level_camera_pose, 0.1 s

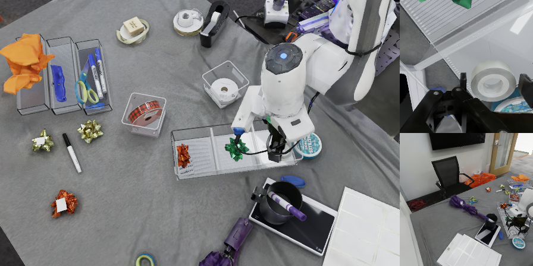R 221 840 376, 18 98 -12, 42 3 91, 67. Camera 863, 0 89 45, 100 0 0
R555710344518598488542503591067

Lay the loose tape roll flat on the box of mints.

R555710344517598489542503591063
